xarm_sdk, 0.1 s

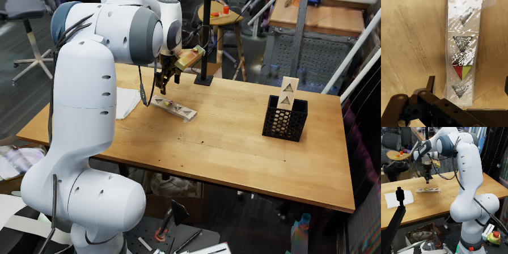R 654 65 100, 1 2 -100, -96 27 0, 88. Camera -300 -320 805, 71 23 -66, 30 -95 1
arm.set_servo_cartesian([653.7, 65.2, 99.7, -179.8, 1.1, -105.6])
arm.set_gripper_position(850)

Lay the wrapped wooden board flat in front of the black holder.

arm.set_servo_cartesian([657.3, 63.1, 99.8, -180.4, 0.2, -106.6])
arm.set_gripper_position(848)
